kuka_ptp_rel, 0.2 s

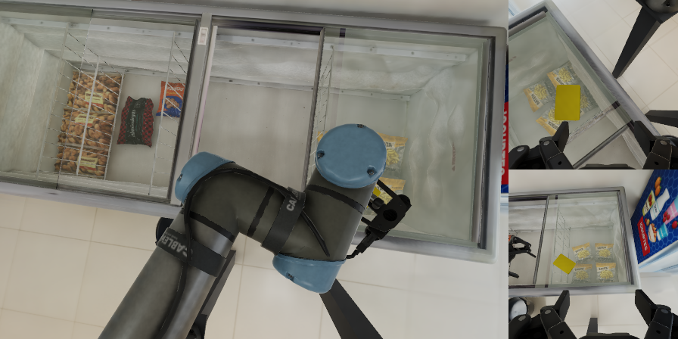R joints -74 -54 -112 -78 84 16, 371 -369 419, 47 1 -88, -2 -100 -2, 87. L joints -109 -108 -92 -75 70 -253, 472 -94 185, -22 -31 -93, -82 57 0, 88. Camera 479 84 741, 9 8 -99, 13 -99 -7

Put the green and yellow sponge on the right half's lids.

END
